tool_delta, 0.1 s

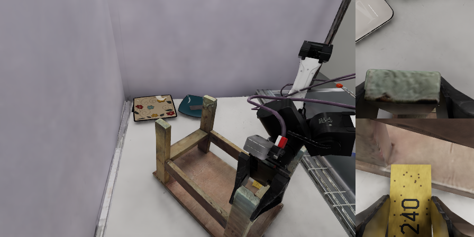R 293 608 447, -53 43 -74, -83 -5 56, 37. L 137 415 233, -69 32 -65, -68 2 73, 48. Camera 644, 0 61 79, 100 0 0

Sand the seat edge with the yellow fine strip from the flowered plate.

R479585493480495512463 L500500500500500500457
